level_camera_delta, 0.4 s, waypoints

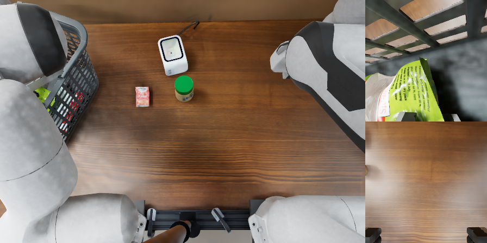R 283 563 310, -2 100 0, 100 2 -1, 78. L -520 833 399, -23 91 -34, 52 41 75, 20. Camera 902, -2 95 32, 100 2 0

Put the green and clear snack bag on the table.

L537324483501492503488
